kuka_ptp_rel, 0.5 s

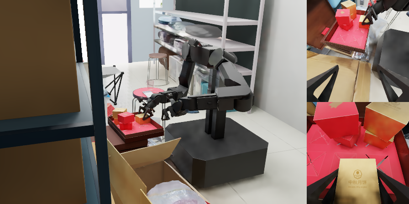R joints -7 11 33 -99 -14 -27 52, 431 -87 39, 70 15 -70, 13 -99 -8, 80. L joints 30 -66 -45 101 58 -43 -35, 366 248 165, 24 -65 -72, -94 -33 -2, 99. Camera 989 1685 829, -32 -88 -34, -94 34 0

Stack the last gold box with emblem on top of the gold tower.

R: PTP_REL {A1 -2.02, A2 0.42, A3 0.00, A4 -5.11, A5 1.47, A6 -0.94, A7 7.04}
R: GRIP(78.2)
L: GRIP(99.7)
